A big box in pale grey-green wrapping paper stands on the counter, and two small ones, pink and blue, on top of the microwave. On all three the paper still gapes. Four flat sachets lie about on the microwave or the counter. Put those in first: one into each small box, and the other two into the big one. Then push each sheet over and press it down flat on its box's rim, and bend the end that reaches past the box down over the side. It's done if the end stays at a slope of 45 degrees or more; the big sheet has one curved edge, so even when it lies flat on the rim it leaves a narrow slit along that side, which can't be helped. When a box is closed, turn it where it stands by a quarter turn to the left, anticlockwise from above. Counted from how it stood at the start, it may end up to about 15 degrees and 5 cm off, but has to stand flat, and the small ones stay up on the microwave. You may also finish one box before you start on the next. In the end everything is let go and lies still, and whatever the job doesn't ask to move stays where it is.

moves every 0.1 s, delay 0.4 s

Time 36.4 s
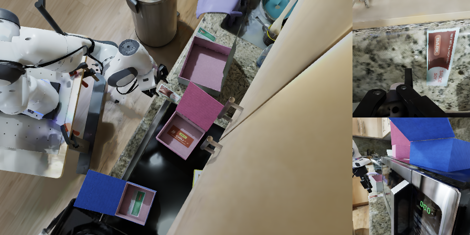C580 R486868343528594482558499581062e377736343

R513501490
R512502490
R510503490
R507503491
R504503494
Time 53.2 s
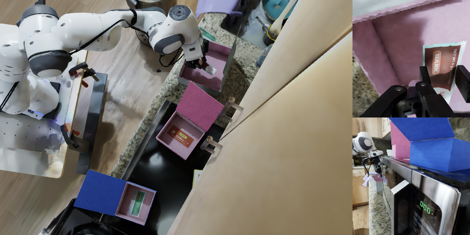C580 R528857366527594480560500580032e403752353

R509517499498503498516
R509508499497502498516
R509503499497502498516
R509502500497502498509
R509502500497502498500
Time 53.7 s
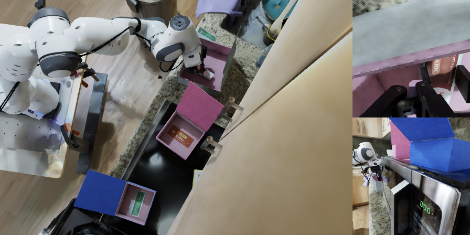C580 R527873366526595481560499580032e408757354

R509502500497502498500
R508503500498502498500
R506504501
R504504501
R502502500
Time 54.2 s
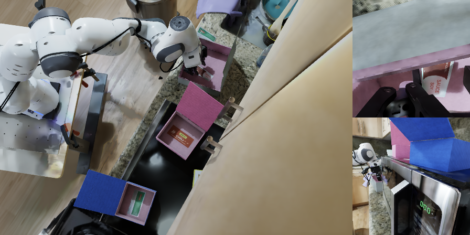C580 R528874366526594481560499580047e409758354

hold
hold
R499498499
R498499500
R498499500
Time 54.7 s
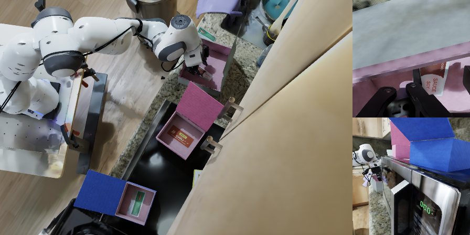C580 R530875366528594479562500579047e410760355

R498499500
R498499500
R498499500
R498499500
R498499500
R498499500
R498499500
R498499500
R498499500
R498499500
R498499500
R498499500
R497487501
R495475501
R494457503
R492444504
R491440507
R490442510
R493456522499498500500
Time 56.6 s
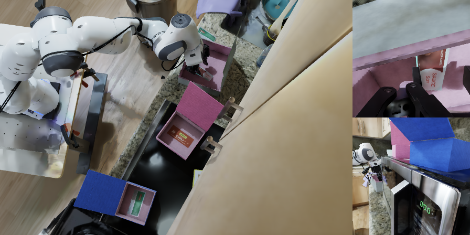C580 R530871366528594478562500578047e409758355

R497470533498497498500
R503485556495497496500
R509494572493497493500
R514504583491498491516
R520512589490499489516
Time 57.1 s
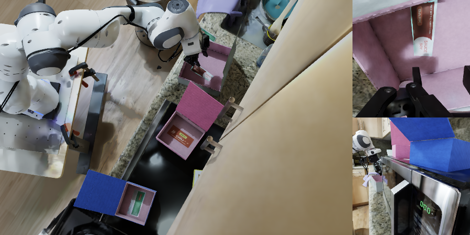C580 R528850370529593477562500578047e401751354

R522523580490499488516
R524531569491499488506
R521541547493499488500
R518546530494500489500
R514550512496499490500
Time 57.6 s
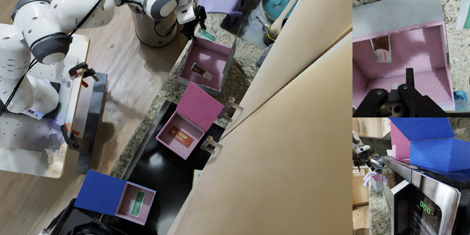C580 R527846397537588471558502581061e400753364

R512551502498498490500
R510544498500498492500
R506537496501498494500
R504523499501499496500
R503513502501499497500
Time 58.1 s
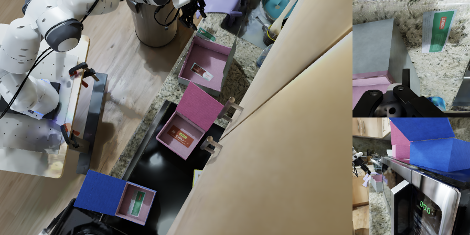C580 R529860411547580463558504582066e405763375

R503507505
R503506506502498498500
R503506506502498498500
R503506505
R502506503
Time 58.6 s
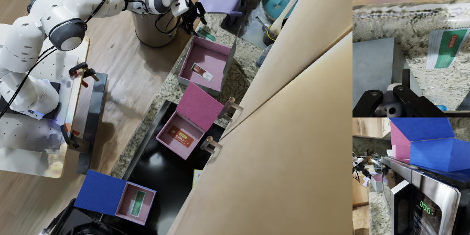C580 R530869409551577462558502582066e406766377

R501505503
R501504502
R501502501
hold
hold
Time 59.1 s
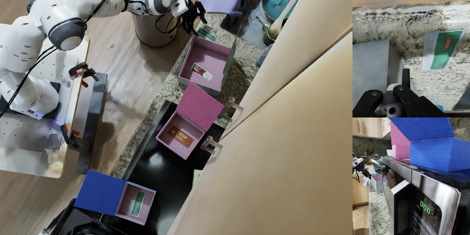C580 R530870410553577464556500583066e406766378

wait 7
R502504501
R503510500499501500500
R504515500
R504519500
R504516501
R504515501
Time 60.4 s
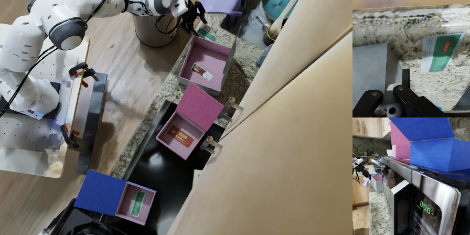C580 R531871410553577464556500583066e407767378

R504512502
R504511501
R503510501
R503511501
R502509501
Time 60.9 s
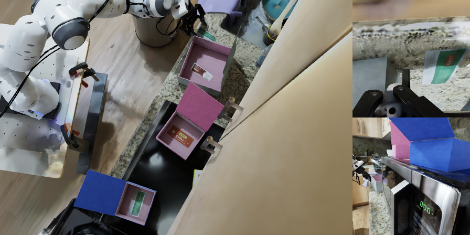C580 R531876410553577463557501582066e408770379

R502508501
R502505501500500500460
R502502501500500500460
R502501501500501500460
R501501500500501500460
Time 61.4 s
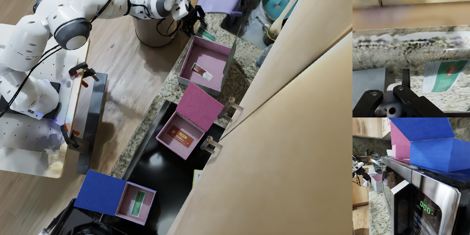C580 R531879410553577463557501582066e409772380

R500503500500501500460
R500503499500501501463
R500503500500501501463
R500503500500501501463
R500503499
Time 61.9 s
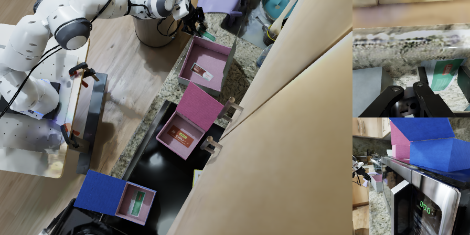C580 R532879410553576463557500582036e409772380

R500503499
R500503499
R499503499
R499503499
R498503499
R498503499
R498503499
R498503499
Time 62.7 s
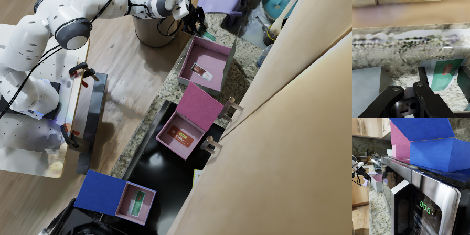C580 R532879410553576463557500582036e409772380

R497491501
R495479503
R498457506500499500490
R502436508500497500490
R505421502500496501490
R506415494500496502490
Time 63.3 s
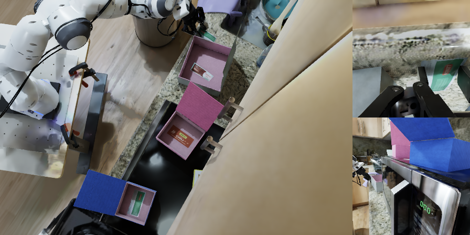C580 R532879410552577463558500581036e409772380

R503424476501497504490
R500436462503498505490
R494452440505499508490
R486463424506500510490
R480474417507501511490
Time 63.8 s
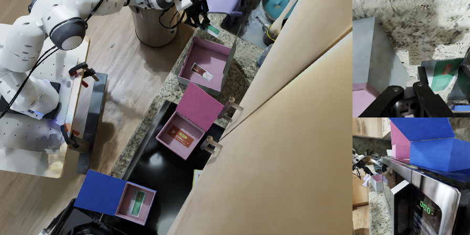C580 R535860411552577463557500582036e406766377

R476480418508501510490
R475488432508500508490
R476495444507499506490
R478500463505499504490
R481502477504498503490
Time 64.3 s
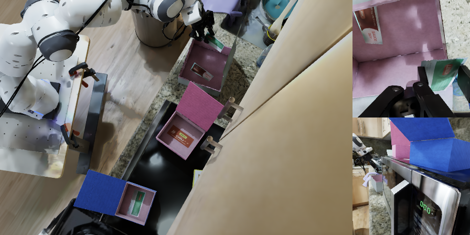C580 R536847387542584466561502579036e404757365

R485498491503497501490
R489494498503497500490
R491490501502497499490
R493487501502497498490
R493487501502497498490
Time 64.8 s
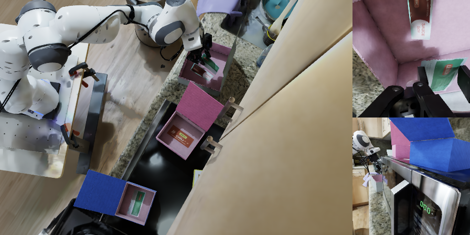C580 R531849367534589470564502577036e401752356

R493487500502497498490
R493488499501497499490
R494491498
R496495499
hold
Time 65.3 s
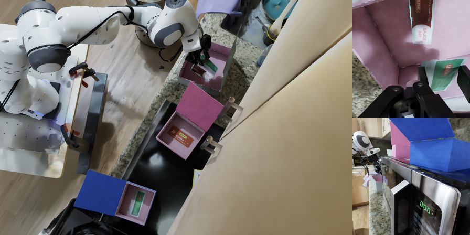C580 R530850368534590471563501578036e401751356

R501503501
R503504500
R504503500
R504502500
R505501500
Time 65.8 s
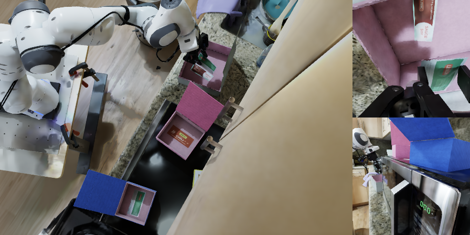C580 R528847367535590473561500579036e398748354

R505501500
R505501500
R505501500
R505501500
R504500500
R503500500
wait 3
